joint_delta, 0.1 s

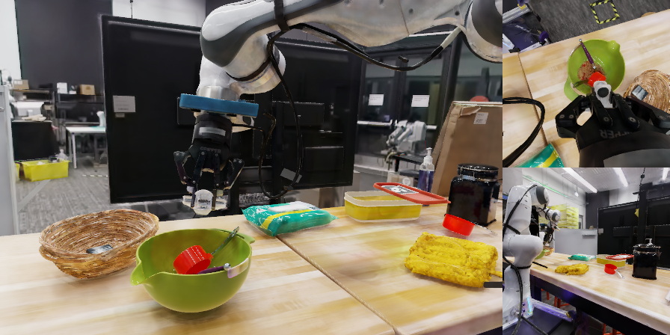R joints 26 13 -2 -95 24 99 50, 500 334 144, -30 30 -91, 54 83 10, 32. Camera -31 618 318, 79 -58 -17, -59 -81 3

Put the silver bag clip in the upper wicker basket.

R531609507637542555676468
